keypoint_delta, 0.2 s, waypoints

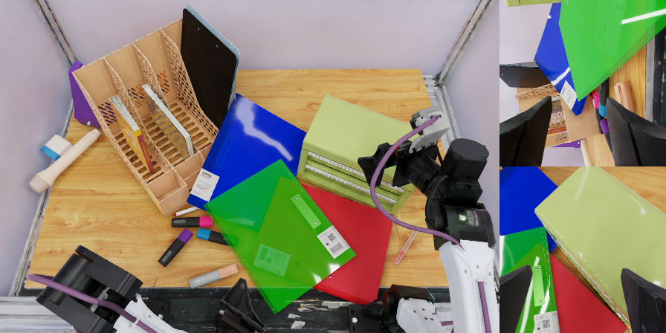R 268 703 447, -40 31 86, 92 12 39, 91. L -21 881 208, 52 28 81, -12 96 -26, 53. Camera 972, -1 86 51, 100 1 0

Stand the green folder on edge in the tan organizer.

R500500500500500500500500500 L506521499498509495506501497
